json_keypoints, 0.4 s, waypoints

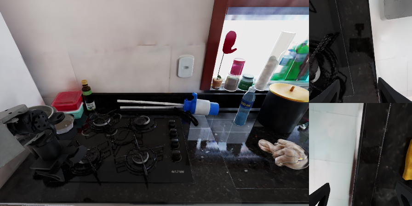R 419 -703 85, -2 19 -98, 99 12 0, 89. L 449 351 124, -3 -15 -99, -99 14 0, 51. Base. Head 0 33. Camera 152 59 587, 84 0 -55, 0 -100 0
{"right": {"points": [422.1, -726.0, 202.9, 365.2, -709.5, 85.2, 473.5, -695.9, 85.3]}, "left": {"points": [452.0, 369.2, 243.0, 413.7, 356.3, 124.6, 483.9, 346.0, 124.3]}, "base": [0.0, 0.0, 0.000], "head": [0.000, 0.581]}

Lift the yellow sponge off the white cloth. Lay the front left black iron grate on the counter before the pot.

{"right": {"points": [422.2, -726.0, 203.0, 365.2, -709.5, 85.3, 473.5, -695.9, 85.4]}, "left": {"points": [452.1, 369.2, 242.9, 413.5, 356.3, 124.5, 484.1, 346.0, 124.2]}, "base": [20.0, 1.0, 0.000]}
